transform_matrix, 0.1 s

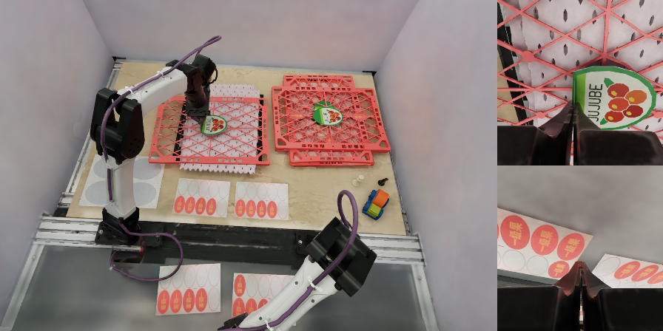R -219 -37 58, 1 0 -100, -40 92 0, 0. L 395 128 83, 28 -1 -96, 1 -100 1, 1. Camera -180 -47 867, 46 0 -89, 5 -100 2
right matrix: -0.916 -0.401 0.007 -0.219 -0.401 0.916 0.002 -0.037 -0.007 -0.001 -1.000 0.058; gripper: 0.000
left matrix: 0.960 0.011 0.279 0.395 0.014 -1.000 -0.007 0.128 0.279 0.011 -0.960 0.083; gripper: 0.001

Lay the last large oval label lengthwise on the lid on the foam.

right matrix: -0.916 -0.401 0.006 -0.219 -0.401 0.916 0.001 -0.037 -0.006 -0.001 -1.000 0.058
left matrix: 0.954 0.045 0.295 0.399 0.041 -0.999 0.018 0.127 0.296 -0.005 -0.955 0.078; gripper: 0.000
